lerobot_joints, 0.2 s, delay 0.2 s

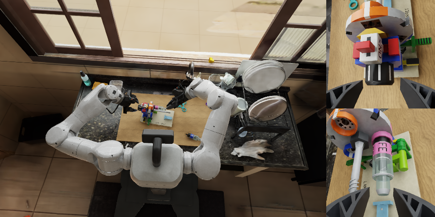R joints 24 -73 -74 -75 117 -2 66, 417 -40 111, -26 75 -61, 86 -10 -49, 28. L joints 32 -18 -34 -114 -20 23 -68, 389 167 153, 17 -51 -85, -96 12 -26, 54. Camera -178 -25 1209, 47 2 -88, 6 -100 1
{"right_j1.pos": 23.8, "right_j2.pos": -73.2, "right_j3.pos": -73.8, "right_j4.pos": -75.0, "right_j5.pos": 117.0, "right_j6.pos": -2.0, "right_j7.pos": 66.1, "right_grip.pos": 31, "left_j1.pos": 32.1, "left_j2.pos": -17.9, "left_j3.pos": -34.5, "left_j4.pos": -114.0, "left_j5.pos": -20.1, "left_j6.pos": 23.4, "left_j7.pos": -68.0, "left_grip.pos": 60}

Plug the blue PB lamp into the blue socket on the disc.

{"right_j1.pos": 35.1, "right_j2.pos": -66.4, "right_j3.pos": -78.9, "right_j4.pos": -87.8, "right_j5.pos": 113.0, "right_j6.pos": -6.2, "right_j7.pos": 62.8, "right_grip.pos": 31, "left_j1.pos": 32.1, "left_j2.pos": -17.9, "left_j3.pos": -34.5, "left_j4.pos": -114.0, "left_j5.pos": -20.1, "left_j6.pos": 23.4, "left_j7.pos": -68.0, "left_grip.pos": 60}
